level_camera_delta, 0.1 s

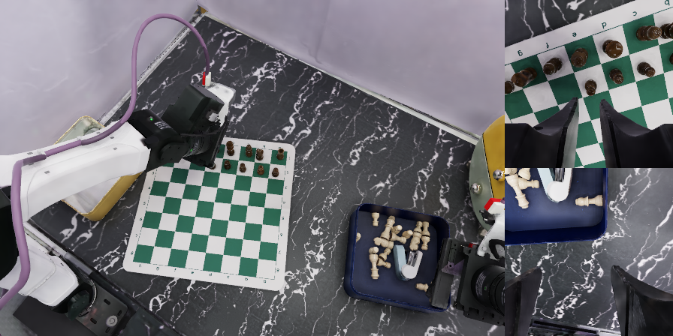R 321 611 45, 8 95 31, 97 0 -26, 69. L -99 691 342, 23 83 50, 91 1 -42, 21. Camera 768, -1 92 40, 100 1 0

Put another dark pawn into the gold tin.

R500500500500500500501 L505516504502500498499
